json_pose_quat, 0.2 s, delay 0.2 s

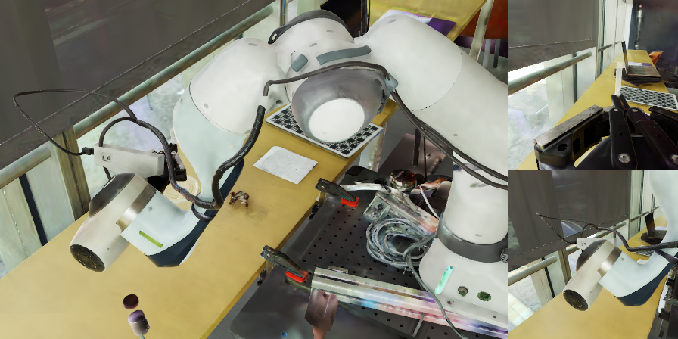R 605 123 235, 30 -95 -3, -95 -30 2, 5. Camera -76 817 936, 44 -65 -62, -83 -56 0
{"arm": {"position": [0.605, 0.123, 0.235], "rotation": [0.417, 0.582, -0.420, 0.558], "gripper": 0.005}}

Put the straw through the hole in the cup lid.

{"arm": {"position": [0.611, 0.127, 0.165], "rotation": [0.412, 0.584, -0.420, 0.560], "gripper": 0.000}}
